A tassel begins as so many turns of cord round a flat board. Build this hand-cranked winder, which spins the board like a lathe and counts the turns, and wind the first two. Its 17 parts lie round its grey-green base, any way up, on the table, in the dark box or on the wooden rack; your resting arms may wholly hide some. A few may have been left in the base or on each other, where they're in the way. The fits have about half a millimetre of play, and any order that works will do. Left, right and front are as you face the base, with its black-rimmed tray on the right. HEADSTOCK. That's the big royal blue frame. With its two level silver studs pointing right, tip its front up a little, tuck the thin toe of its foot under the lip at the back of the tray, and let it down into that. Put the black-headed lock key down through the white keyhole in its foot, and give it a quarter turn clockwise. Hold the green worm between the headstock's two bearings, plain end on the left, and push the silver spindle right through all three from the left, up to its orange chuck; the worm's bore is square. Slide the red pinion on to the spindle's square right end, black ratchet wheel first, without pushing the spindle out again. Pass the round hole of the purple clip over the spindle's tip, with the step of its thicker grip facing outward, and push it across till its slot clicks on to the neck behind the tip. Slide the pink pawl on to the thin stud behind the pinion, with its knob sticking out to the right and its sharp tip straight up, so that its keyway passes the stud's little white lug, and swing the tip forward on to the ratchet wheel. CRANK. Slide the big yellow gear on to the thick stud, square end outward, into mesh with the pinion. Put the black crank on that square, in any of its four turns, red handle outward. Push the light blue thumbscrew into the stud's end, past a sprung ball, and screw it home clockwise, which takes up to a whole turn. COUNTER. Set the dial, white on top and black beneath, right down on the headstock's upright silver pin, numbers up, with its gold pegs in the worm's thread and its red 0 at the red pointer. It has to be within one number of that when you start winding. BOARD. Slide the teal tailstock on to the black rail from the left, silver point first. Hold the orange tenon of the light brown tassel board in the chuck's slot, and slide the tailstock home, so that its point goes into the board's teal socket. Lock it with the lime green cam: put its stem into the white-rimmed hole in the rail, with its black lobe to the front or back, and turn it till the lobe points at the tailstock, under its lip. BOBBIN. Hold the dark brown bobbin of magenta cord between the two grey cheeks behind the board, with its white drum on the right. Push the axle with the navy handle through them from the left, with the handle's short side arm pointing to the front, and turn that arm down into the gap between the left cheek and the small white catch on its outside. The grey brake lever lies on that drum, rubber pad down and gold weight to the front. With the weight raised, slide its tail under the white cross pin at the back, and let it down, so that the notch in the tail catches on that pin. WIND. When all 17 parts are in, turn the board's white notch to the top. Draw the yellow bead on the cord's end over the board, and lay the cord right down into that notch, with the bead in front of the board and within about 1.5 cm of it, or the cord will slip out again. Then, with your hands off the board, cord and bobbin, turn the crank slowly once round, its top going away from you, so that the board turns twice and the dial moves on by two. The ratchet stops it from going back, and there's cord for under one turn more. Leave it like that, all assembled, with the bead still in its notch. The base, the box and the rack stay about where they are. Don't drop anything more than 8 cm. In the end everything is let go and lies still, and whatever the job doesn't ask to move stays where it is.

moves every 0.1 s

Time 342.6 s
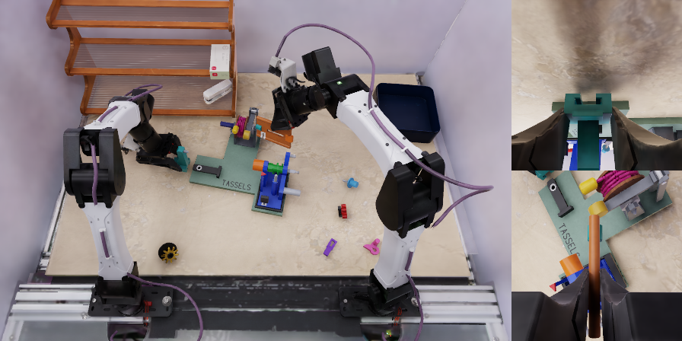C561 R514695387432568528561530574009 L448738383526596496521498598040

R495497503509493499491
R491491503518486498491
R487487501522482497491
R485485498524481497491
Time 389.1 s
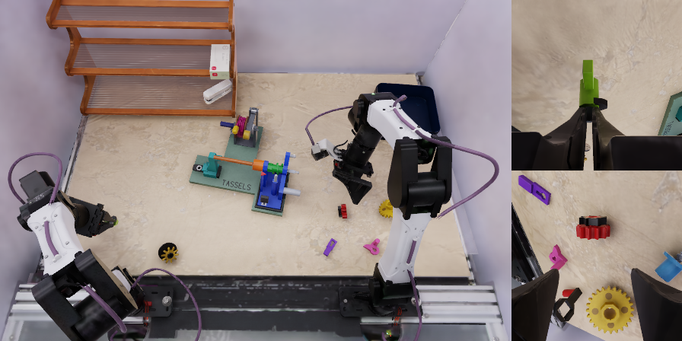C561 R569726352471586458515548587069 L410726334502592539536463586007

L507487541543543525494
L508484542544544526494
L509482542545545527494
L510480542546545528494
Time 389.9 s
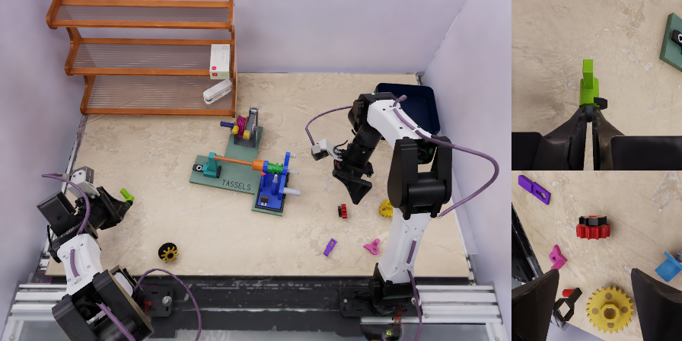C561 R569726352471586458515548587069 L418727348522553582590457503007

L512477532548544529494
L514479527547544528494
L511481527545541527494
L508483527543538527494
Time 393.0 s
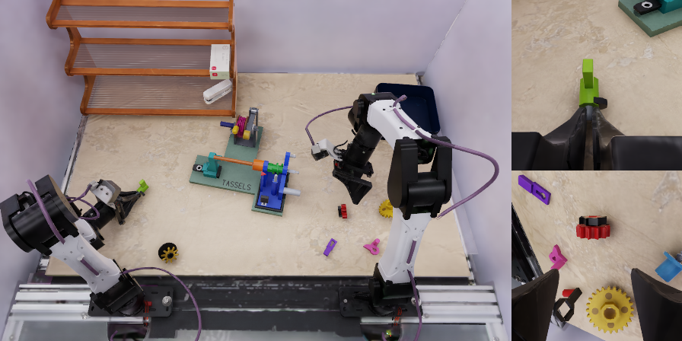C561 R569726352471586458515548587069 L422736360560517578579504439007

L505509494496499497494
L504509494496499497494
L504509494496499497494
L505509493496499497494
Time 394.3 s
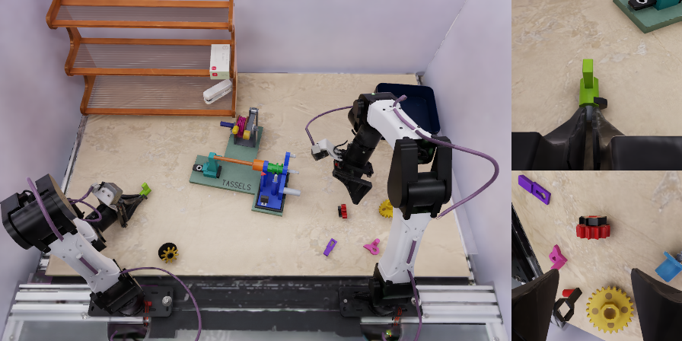C561 R569726352471586458515548587069 L423738358560518578579500439008

L499501500500500501524
L499501500500500501521
hold
hold
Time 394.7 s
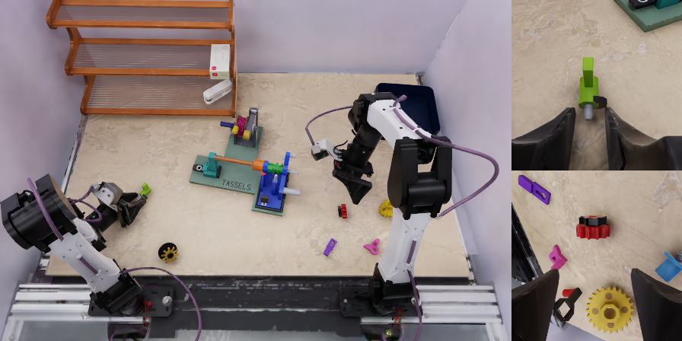C561 R569726352471586458515548587069 L424739358560518578579499439030

hold
hold
L501499493499501498500
L503499486497502496500
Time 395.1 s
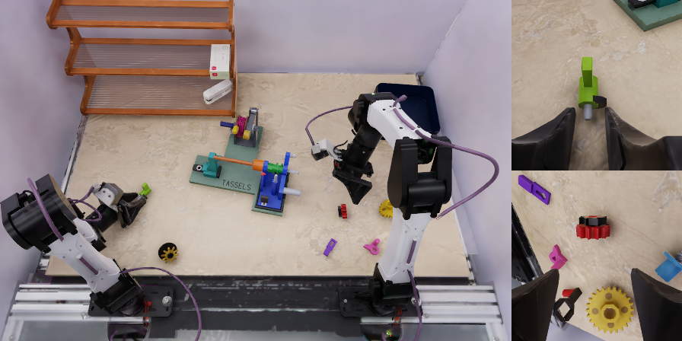C561 R569726352471586458515548587069 L424739357560518578579500439030

L504499485496502496500
L494492485499501498500
L484485487502500500500
L485485491
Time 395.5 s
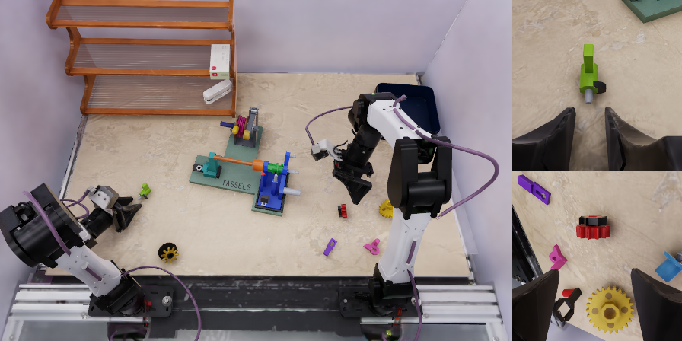C561 R569726352471586458515548587069 L419737354558521579580501441030

L495487493502502498500
L509493493501504495500
L510494495501503495500
L505491499504503497500
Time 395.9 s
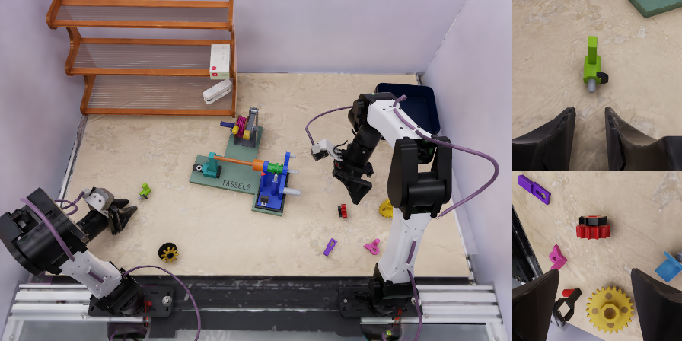C561 R569726352471586458515548587069 L419737352558523578580499441030

L503490501505502497500
L502491502504502498500
L500492503504501499500
L499494503
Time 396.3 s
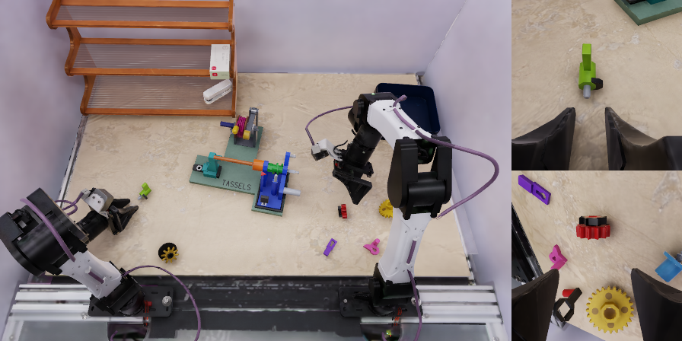C561 R569726352471586458515548587069 L420736352560519578579499439030

L498496502
L498499502
hold
hold
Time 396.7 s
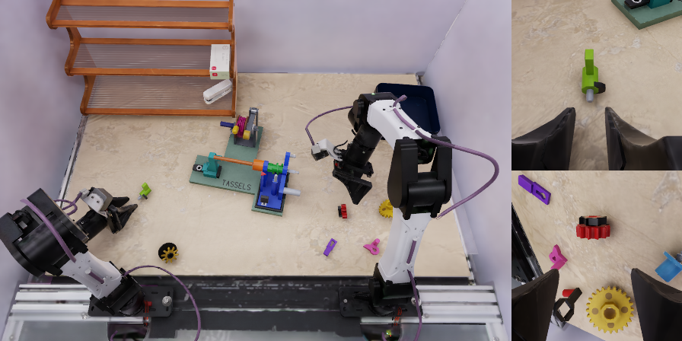C561 R569726352471586458515548587069 L419735353560517578579501439030

hold
L500502499
L501502499
L501502498
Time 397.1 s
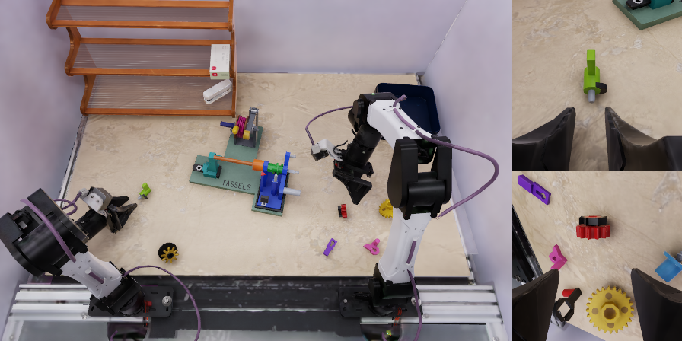C561 R569726352471586458515548587069 L419734353560517578579501439030

L501502498
L501502498
L502502499
L500511497477496510500
L497520495456491521500
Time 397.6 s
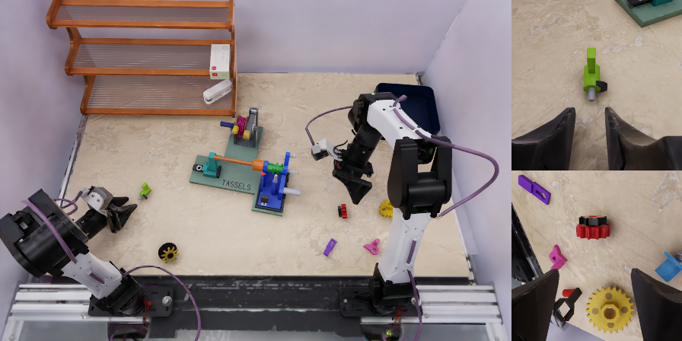C561 R569726352471586458515548587069 L420735353559524577579500439030

L499516495445491529505
L498511492442491533505
L496511487441489532506
L495510483442489533500
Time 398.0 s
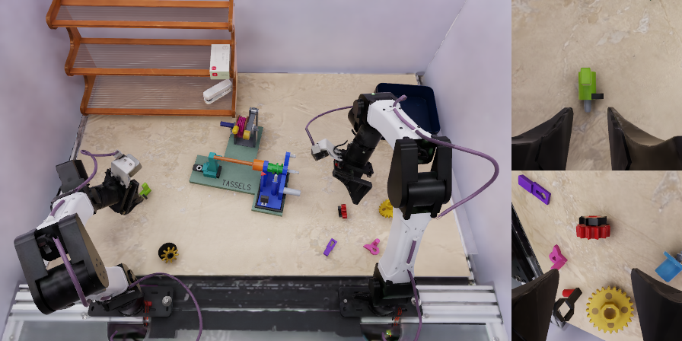C561 R569726352471586458515548587069 L424733358545570556578499438035

L493504484445490536500
L491500485446492538500
L490496485447493539505
L489490486448494540505
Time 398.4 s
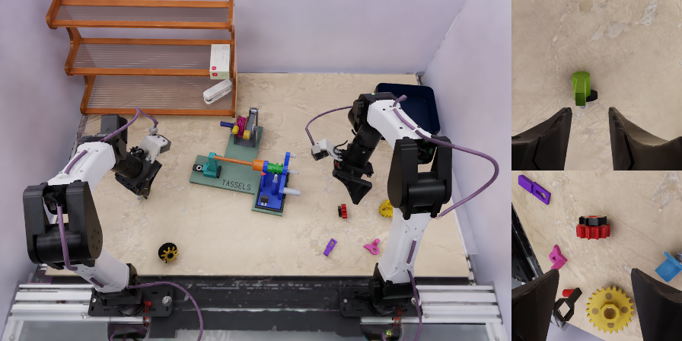C561 R569726352471586458515548587069 L428732361519597517579495439039

L489484486449496541506
L490478485449497541500
L495485500455499537500
L500492513462501534500
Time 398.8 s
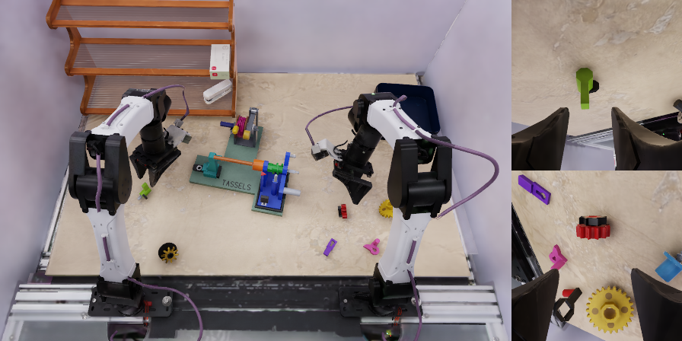C561 R569726352471586458515548587069 L432731368489597477581495441042

L497494507473502525500
L492491494482502518500
L487484481488501513500
L486481486493501510500
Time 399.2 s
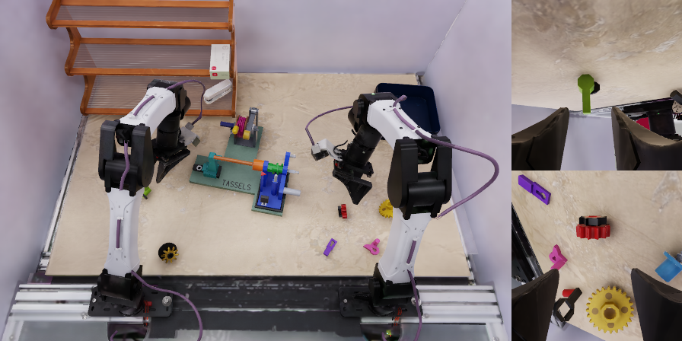C561 R569726352471586458515548587069 L433733369477590462581495441042

L488485493496501508500
L489487496497501507500
L491489497498501506500
L493492497498501504500
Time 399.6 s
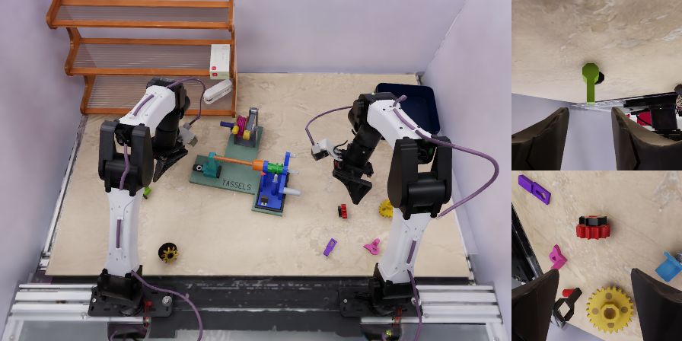C561 R569726352471586458515548587069 L431730369473588461581499441042

L495495495497501503500
L497496494497501501500
L499496494497500500500
L500497494497500500500
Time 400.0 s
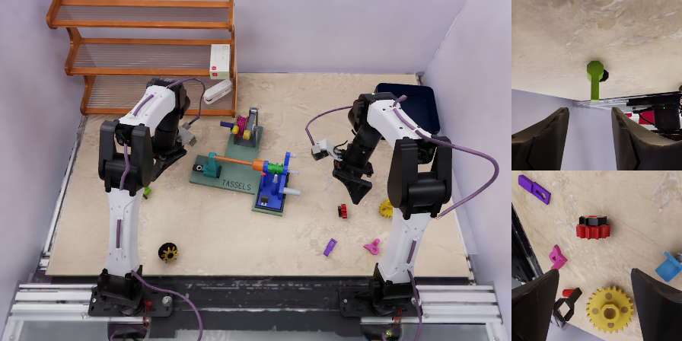C561 R569726352471586458515548587069 L431730370471588462580501441042

L500497494497500500500
L501497494497500500500
L500497494497500500500
L500497494497500500500
L500497494497500500500
L500497494497500500500
L499497494497500500500
L500499497
L500501499
L501503501498500500500
L501504504
L501506506
L501508506498500500500
L500509502497500500500
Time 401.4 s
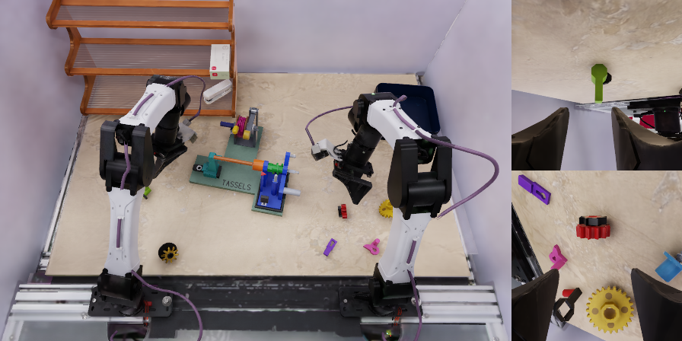C561 R569726352471586458515548587069 L431730372471589464580502441042

L500508499496500500500
L500507499497500500500
L500507499497500500500
L501507499497500500500
L501507499497500500500
L501506499497500500500
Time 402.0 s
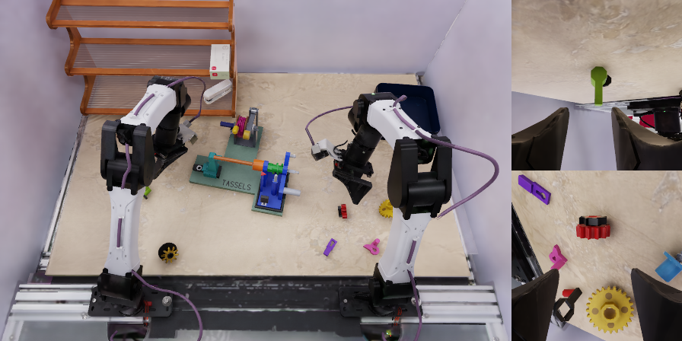C561 R569726352471586458515548587069 L431731372471588463580501441042

L500504499
hold
L500498499
L500498499
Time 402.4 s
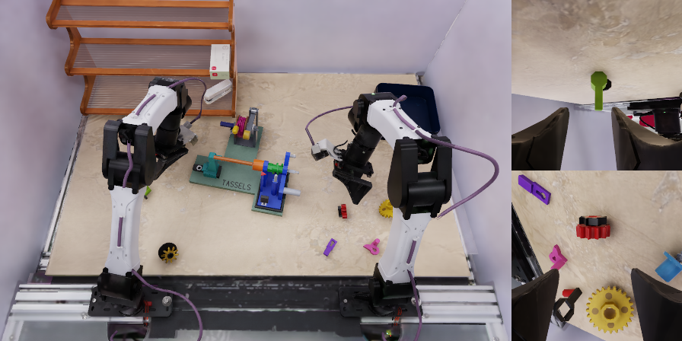C561 R569726352471586458515548587069 L431732372471588462580501441042

L500498498
L500498498
L500498498
L499498498
L499498498
L499498498
L500498498
L498500490499501500491
L496502483499502499491
L496502483500501499492
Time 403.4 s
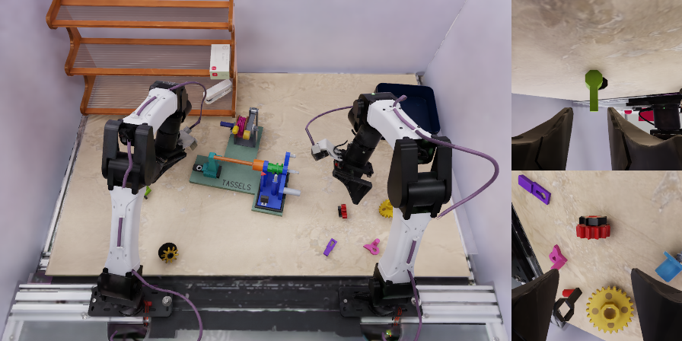C561 R569726352471586458515548587069 L430733367470585456580498440034

L496502491504501499500
L497503503510501498500
L497507505510501498500
L497511508511501497500
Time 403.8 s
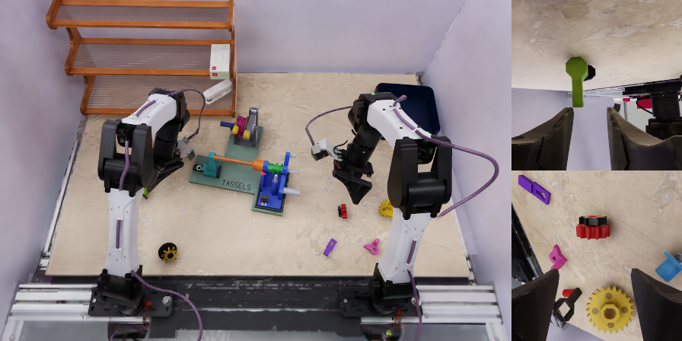C561 R569726352471586458515548587069 L429732361469581451580495440034

L498513513513501497500
L498514515514501497500
L498515517515500497500
L498517518516500497500
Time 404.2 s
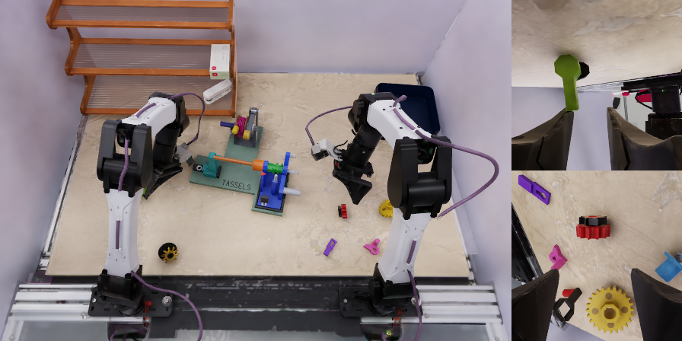C561 R569726352471586458515548587069 L428733357468579447580492441034

L499517520517500497500
L500517523518500497500
L501516526519501496500
L501516527519501496500
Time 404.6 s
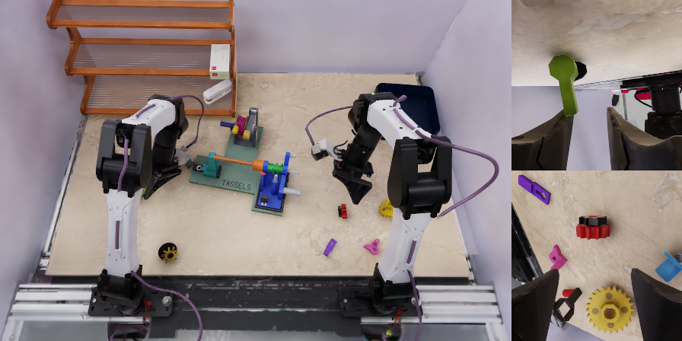C561 R569726352471586458515548587069 L428733356468578446580491441034

L501516527519501496500
L501516527519500497500
L501516527518500497500
L502516526517500497500
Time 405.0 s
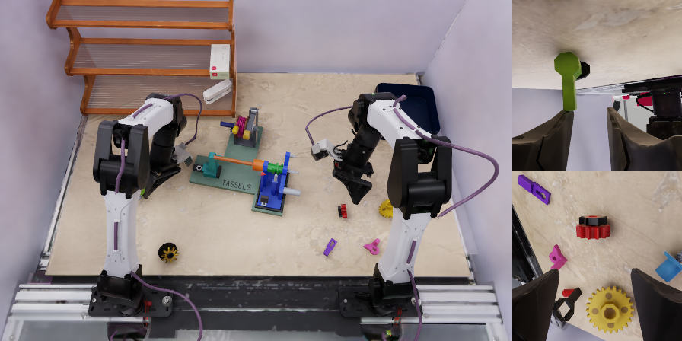C561 R569726352471586458515548587069 L427733357470581450580494440034

L502517523514500498500
L503517519511500498500
L503514517509500499500
L502511514507500499500
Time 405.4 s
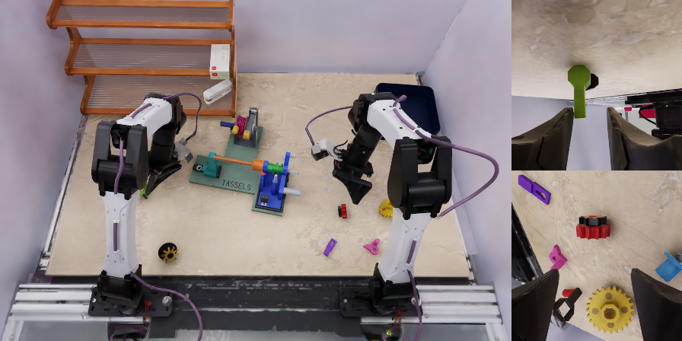C561 R569726352471586458515548587069 L428735361471585456580497440034

L501508510505500500500
L501506506503500500500
L500504503
L500502501
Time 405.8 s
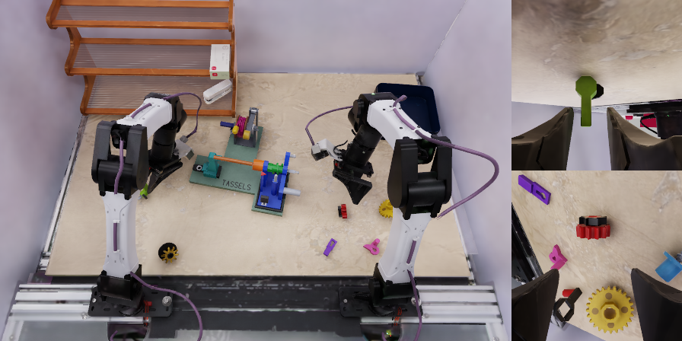C561 R569726352471586458515548587069 L428737363471587460580499440034

hold
hold
hold
hold
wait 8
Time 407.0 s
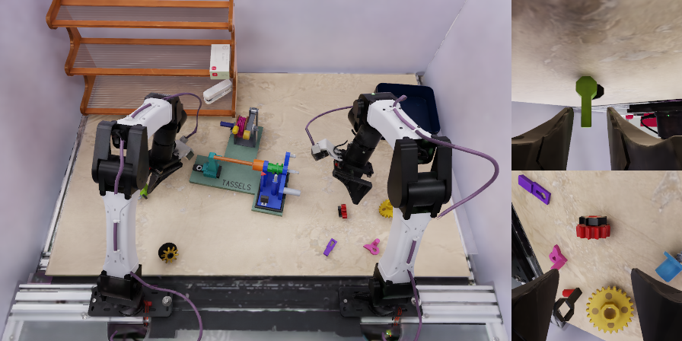C561 R569726352471586458515548587069 L428737363471587460580499440034

hold
hold
hold
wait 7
L500500500500500500467
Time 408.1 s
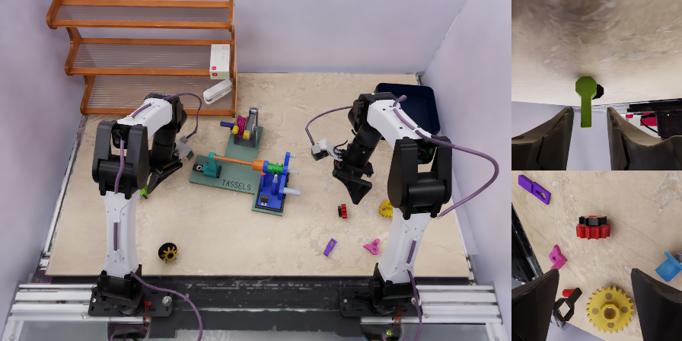C561 R569726352471586458515548587069 L428737363471587459580499440028

L500500500500500500467
L500500500500500500478
L500500500500500500492
L500500500500500500492
L500500500500500500492
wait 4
L500487498
L500475497499500500492
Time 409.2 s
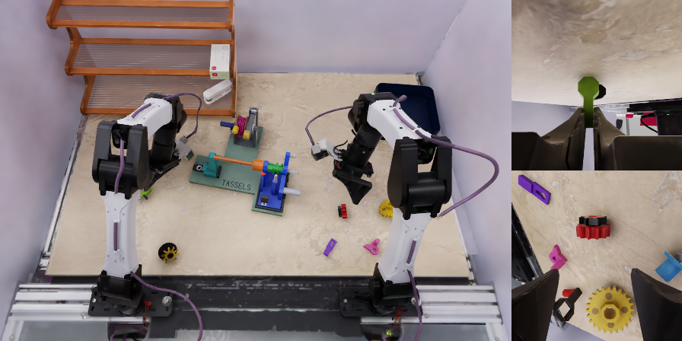C561 R569726352471586458515548587069 L428736363471586459580498440008

L506463501501504492492
L512455505505508485492
L525463515514516469492
L537471524523523456492
